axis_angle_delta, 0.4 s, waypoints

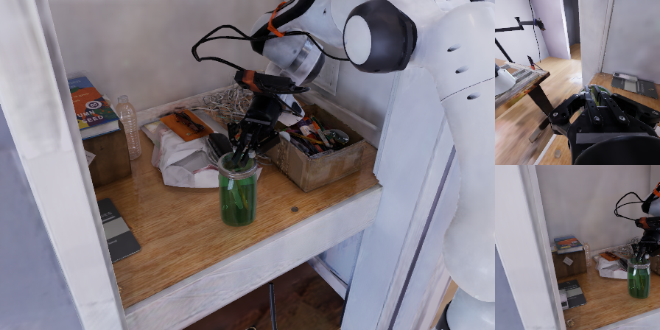R 549 52 184, -44 82 -35, 89 45 -7, 17. Camera -81 509 756, 64 -48 -60, -60 -80 0

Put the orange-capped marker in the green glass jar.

position: 0.0 -0.1 1.7; rotation: -0.97 0.00 0.24 0.7
